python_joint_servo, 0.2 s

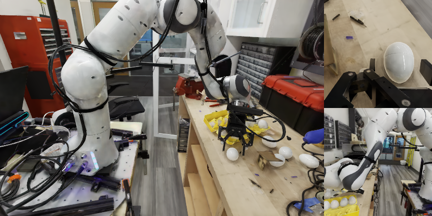R joints 22 45 -6 -97 -33 105 -31, 537 13 24, -29 -70 -65, -92 38 0, 70. Camera 220 -484 467, 3 90 -44, 100 -3 2
arm.servo_j([0.383, 0.785, -0.099, -1.695, -0.576, 1.826, -0.546])
arm.gripper.move(0.070)

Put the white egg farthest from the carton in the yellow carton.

arm.servo_j([0.380, 0.776, -0.096, -1.705, -0.566, 1.829, -0.545])
